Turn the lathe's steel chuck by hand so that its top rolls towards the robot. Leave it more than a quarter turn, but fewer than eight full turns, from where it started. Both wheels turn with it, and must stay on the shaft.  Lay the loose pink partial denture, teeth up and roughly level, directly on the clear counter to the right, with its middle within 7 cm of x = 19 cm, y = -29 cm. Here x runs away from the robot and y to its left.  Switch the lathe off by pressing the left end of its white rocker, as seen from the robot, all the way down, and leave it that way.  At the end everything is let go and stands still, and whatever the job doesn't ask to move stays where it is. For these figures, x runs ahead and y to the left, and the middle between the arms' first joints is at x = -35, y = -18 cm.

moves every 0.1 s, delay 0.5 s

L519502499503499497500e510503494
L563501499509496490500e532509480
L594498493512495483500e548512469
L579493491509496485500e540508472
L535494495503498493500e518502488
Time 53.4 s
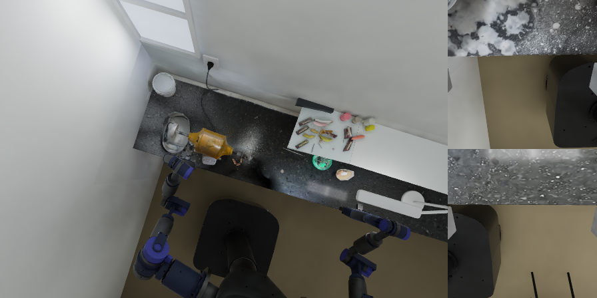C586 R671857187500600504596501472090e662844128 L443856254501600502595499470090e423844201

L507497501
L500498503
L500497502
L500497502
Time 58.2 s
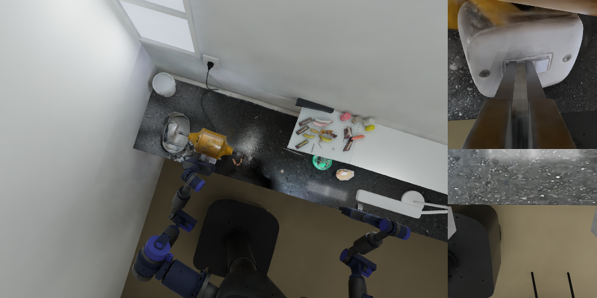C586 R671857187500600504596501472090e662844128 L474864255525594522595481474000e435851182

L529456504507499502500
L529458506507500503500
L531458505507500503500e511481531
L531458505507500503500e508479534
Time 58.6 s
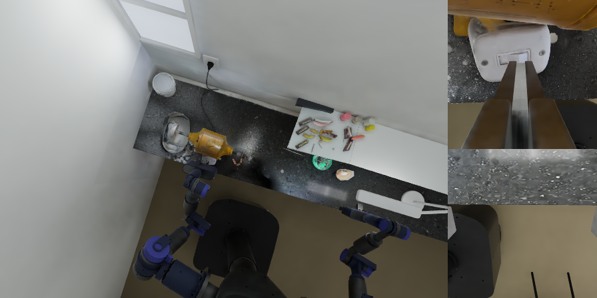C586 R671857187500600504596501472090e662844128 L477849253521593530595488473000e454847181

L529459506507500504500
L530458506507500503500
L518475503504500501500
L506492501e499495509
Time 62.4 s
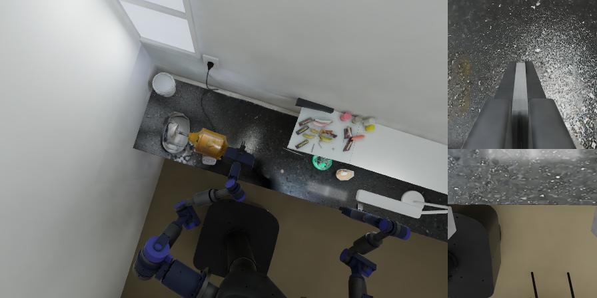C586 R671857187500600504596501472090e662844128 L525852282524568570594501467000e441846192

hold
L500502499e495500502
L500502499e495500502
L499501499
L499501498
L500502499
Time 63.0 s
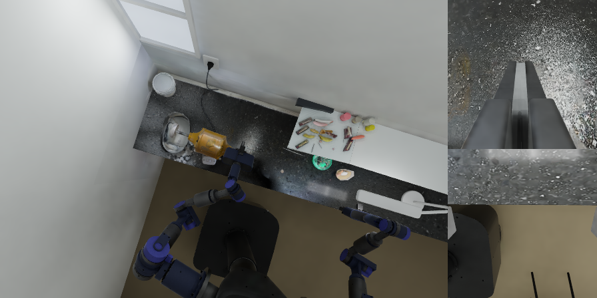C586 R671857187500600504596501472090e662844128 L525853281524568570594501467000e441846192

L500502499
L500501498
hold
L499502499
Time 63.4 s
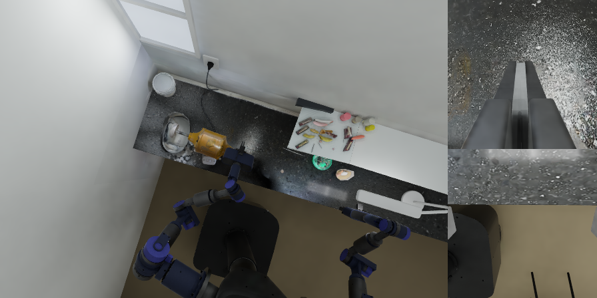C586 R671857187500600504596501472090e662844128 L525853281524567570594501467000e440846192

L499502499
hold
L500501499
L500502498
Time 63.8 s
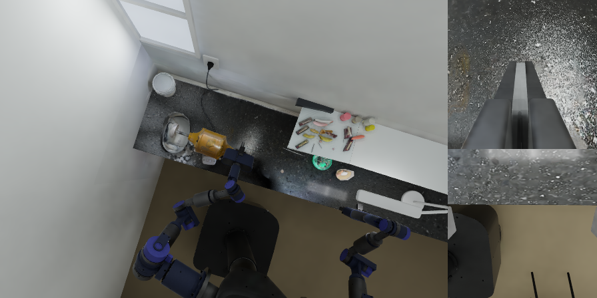C586 R671857187500600504596501472090e662844128 L525854280524568570594501467000e439846192

L500501498
L500500500
hold
hold
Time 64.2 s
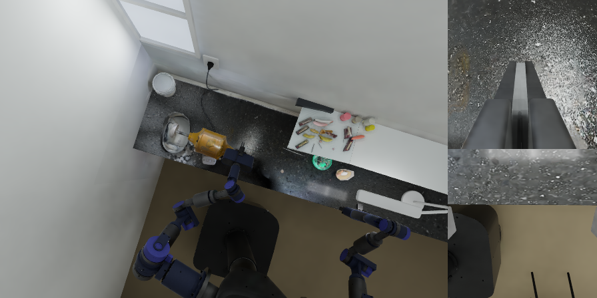C586 R671857187500600504596501472090e662844128 L525854280524567570594501467000e439847191

hold
L499498496
L497495492
L496492489
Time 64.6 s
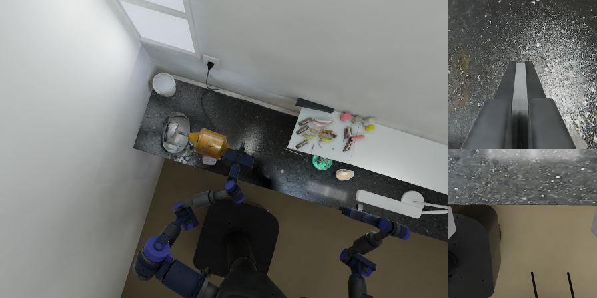C586 R671857187500600504596501472090e662844128 L524854280524567570594501467000e439847191

L495490488
L496489488
L496488488
L496487488
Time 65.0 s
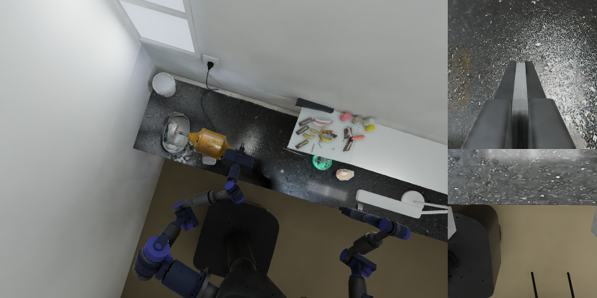C586 R671857187500600504596501472090e662844128 L524853279524567570594501467000e439847191

L496486488
L495486486
L495485484
L492482477500500500540
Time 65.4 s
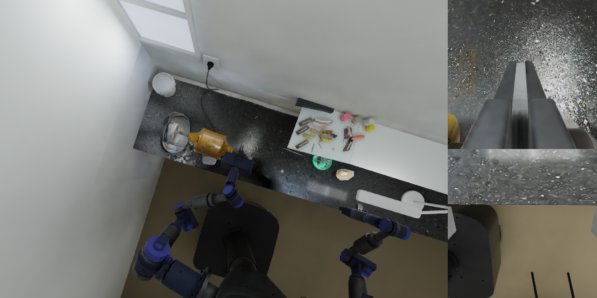C586 R671857187500600504596501472090e662844128 L522848275524567570594500467000e439847190

L490477472500500500540
L490476468500500500540
L489476467500500500540
L494487481500500500534
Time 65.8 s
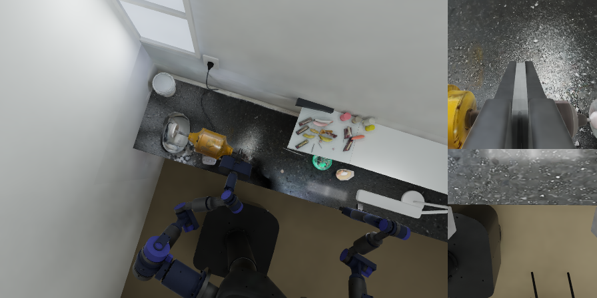C586 R671857187500600504596501472090e662844128 L520842269524567570594501467000e441847189

L499497495500500500514
hold
hold
hold
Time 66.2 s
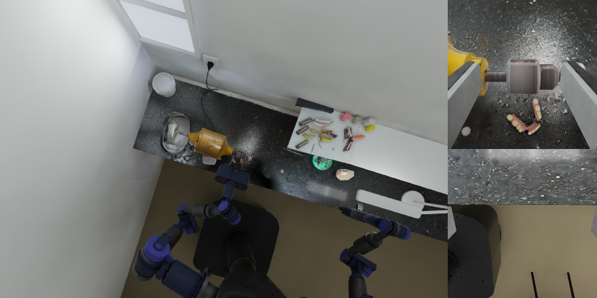C586 R671857187500600504596501472090e662844128 L516833257524567570594501467060e444847187

L503520502498500500500e491504494
L508568505493498502500e476510481
L504608502489496504500e465513472
L497595496490496504500e470510476
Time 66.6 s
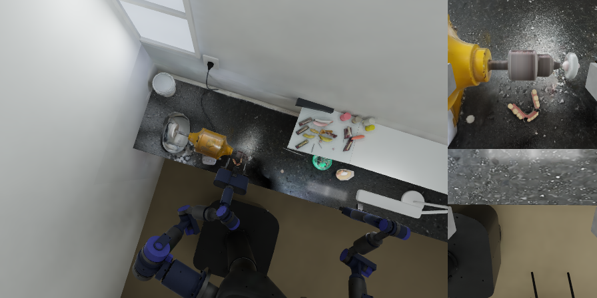C586 R671857187500600504596501472090e662844128 L515831254524567570594501467084e445848185

L495544496495498502500e486504489
L499509499
hold
hold
hold
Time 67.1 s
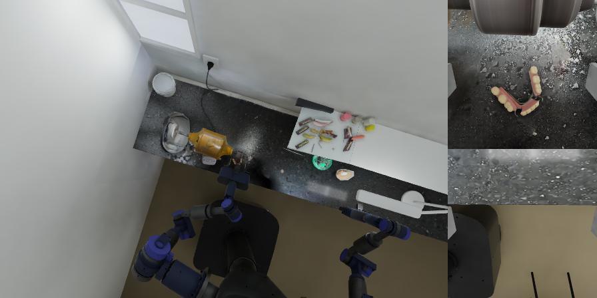C586 R671857187500600504596501472090e662844128 L517861254519575563595500470084e437851179

L501501504
L502503507
L502503507
L500502504
L500502503501500500496
L501503504
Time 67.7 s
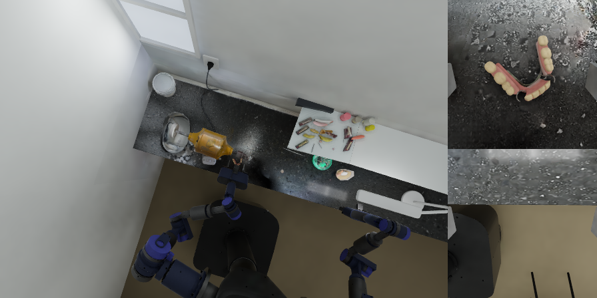C586 R671857187500600504596501472090e662844128 L516868254518577561596501471084e434852176

L501503505
L501503504
L501502503
L500502502
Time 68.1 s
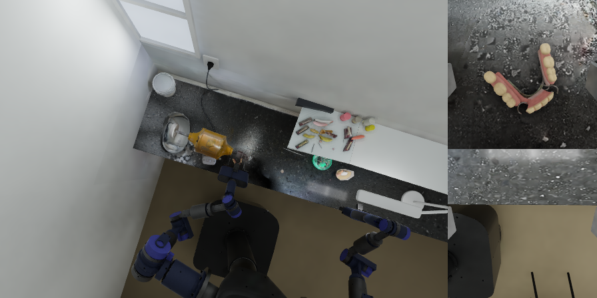C586 R671857187500600504596501472090e662844128 L517869256518577561596500471082e434852177

L500503502
L501503502
L501503502
L500503501
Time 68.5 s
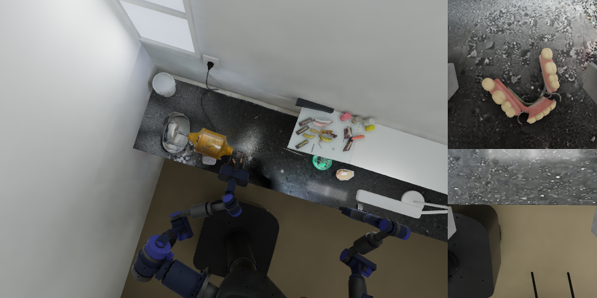C586 R671857187500600504596501472090e662844128 L517871257518577562596501471081e433852177

L500502501
L500502501
L500502501
L500502501
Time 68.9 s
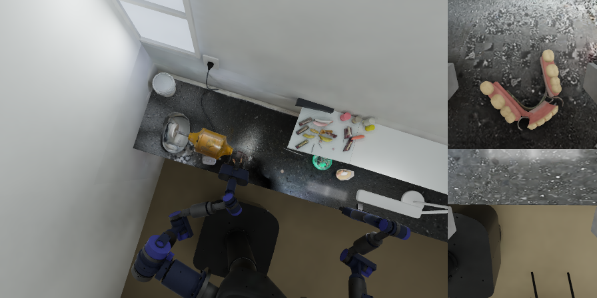C586 R671857187500600504596501472090e662844128 L517872258518577562596501471081e433851178

L500502501
L500503501
L501502501
L501502501
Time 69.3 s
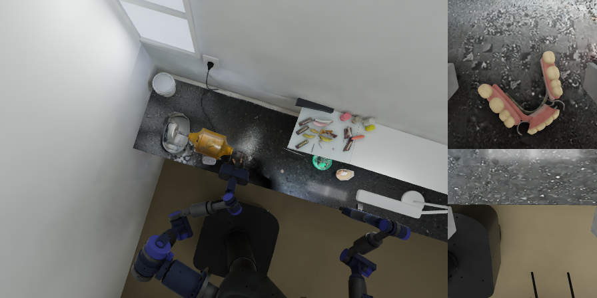C586 R671857187500600504596501472090e662844128 L518872259518577562596501471081e433851178

L500502501
L500502500
L500502500
L500501500500500500472
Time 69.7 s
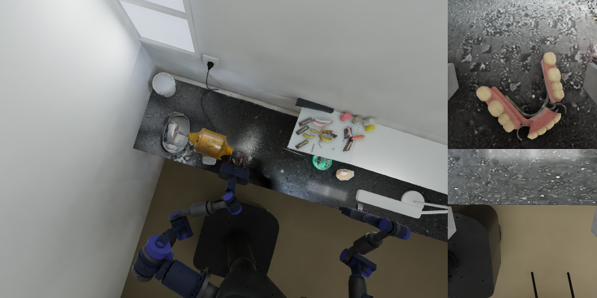C586 R671857187500600504596501472090e662844128 L518873259518576562596501471081e433851178

L500501500500500500472
L500500500500500500489
L500500500500500500495
L500500501500500500495
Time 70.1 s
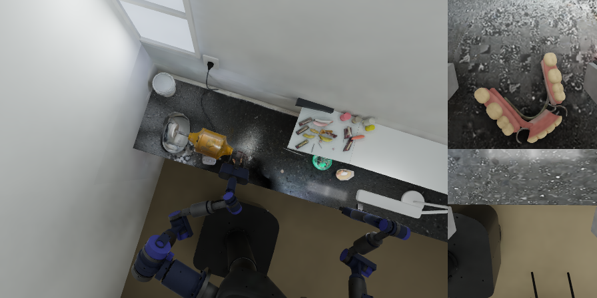C586 R671857187500600504596501472090e662844128 L518874260518576562596501471081e433851178

L500500500500500500495
L500500500500500500505
hold
hold
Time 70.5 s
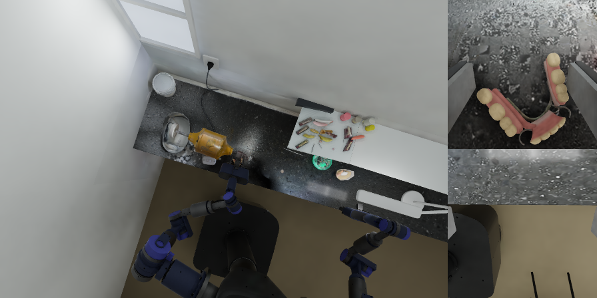C586 R671857187500600504596501472090e662844128 L518874260518576562596501471059e433851178

hold
L504494499
L508488497
L517485495
L524483493
L528482492
L528483493e525490516
L517490496e513493514
L505496500
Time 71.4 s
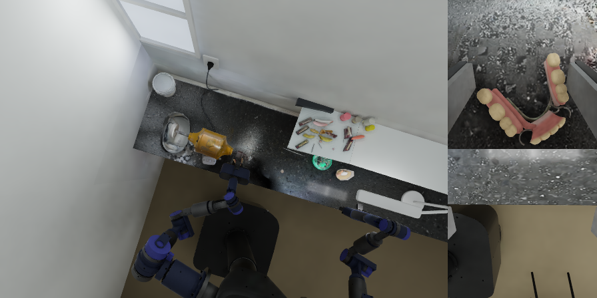C586 R671857187500600504596501472090e662844128 L520872259517577562596501472059e436851179

hold
hold
hold
L510501499500503500500e505498502
